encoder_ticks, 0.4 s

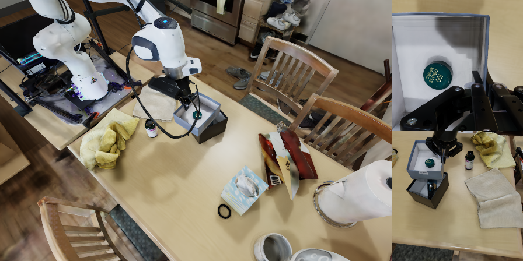R joints 11 8 0 -126 -2 143 -77, 581 107 179, 16 0 -99, -99 -1 -16, 8. Camera 956 -307 836, -34 44 -83, 79 61 0
2168,2134,2052,615,2026,3679,1175,8

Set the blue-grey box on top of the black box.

2204,2187,2071,665,2006,3682,1231,8
